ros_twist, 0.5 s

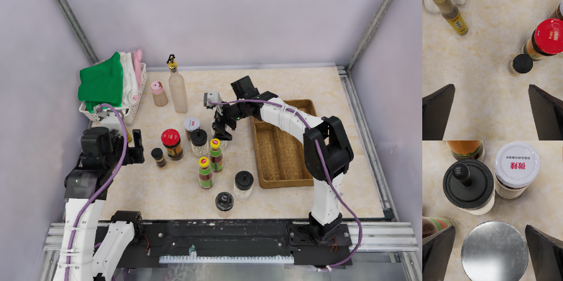R 354 34 123, 2 81 -59, 100 -4 -2, 82. L 217 305 230, 82 1 -58, 0 -100 -1, 88. Camera -175 13 952, 50 4 -87, 1 -100 -4

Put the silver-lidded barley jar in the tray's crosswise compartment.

right_twist: {linear: {x: -0.002, y: 0.001, z: 0.000}, angular: {x: 0.00, y: 0.00, z: 0.00}}
right_gripper: {position: 0.083}
left_twist: {linear: {x: 0.000, y: 0.000, z: 0.000}, angular: {x: 0.00, y: 0.00, z: 0.00}}
left_gripper: {position: 0.088}
